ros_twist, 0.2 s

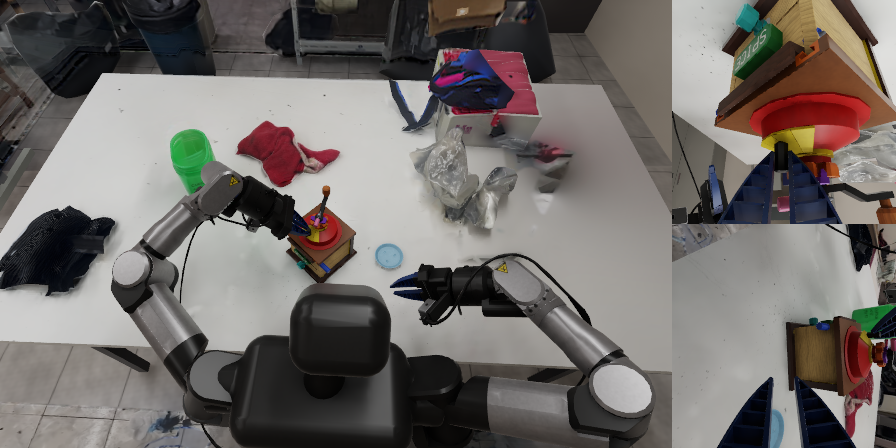R 271 -167 157, 17 79 -59, 46 46 76, 18. L 421 79 181, 3 -64 -76, 100 4 0, 11. Camera -130 -32 1051, 55 3 -83, 5 -100 0

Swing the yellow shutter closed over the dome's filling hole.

right_twist: {linear: {x: 0.000, y: 0.000, z: 0.000}, angular: {x: 0.00, y: 0.00, z: 0.00}}
right_gripper: {position: 0.018}
left_twist: {linear: {x: 0.002, y: 0.005, z: -0.001}, angular: {x: 0.00, y: 0.00, z: 0.00}}
left_gripper: {position: 0.026}
